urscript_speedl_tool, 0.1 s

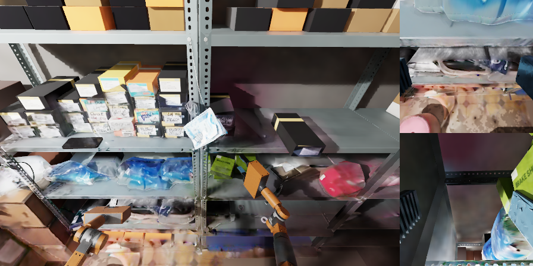R 216 646 625, -39 1 92, 0 100 -1, 74. L -387 803 479, 1 67 74, 100 -2 1, 88. Base. Camera 517, 0 59 81, 100 -1 0

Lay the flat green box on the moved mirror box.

speedl(in_tool([-0.009, 0.006, 0.023, 0.00, 0.00, 0.00]), a=5) # right
rq_move(46) # right
speedl(in_tool([0.000, 0.000, 0.000, 0.00, 0.00, 0.00]), a=5) # left
rq_move(0) # left
set_base([0.000, 0.000, 0.01])
